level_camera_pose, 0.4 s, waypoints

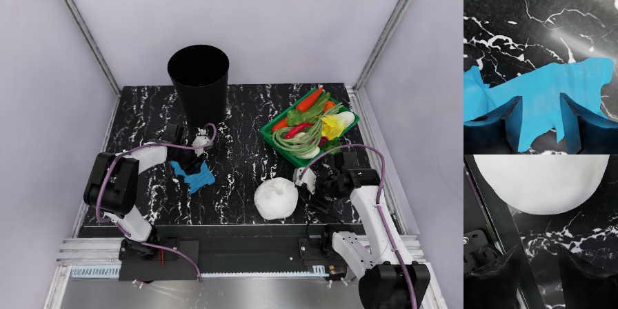R 246 832 315, -55 82 16, 28 0 96, 42. L -155 910 497, 54 80 26, 47 -4 -88, 42. Camera 936, -2 86 52, 100 2 0
R561708329445582516528500596042 L461727374554580526547496412042

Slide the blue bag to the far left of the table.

R561708329445582516528500596043 L429727386549582529551500414041
